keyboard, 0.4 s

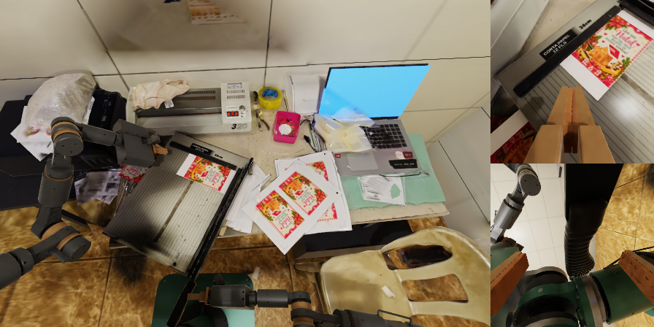R -129 729 -15, -98 20 0, 20 97 -10, 72. L -277 654 417, 58 77 25, 38 1 -92, 0. Camera 793, 0 87 49, 100 0 0

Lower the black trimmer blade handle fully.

R> d24 r24
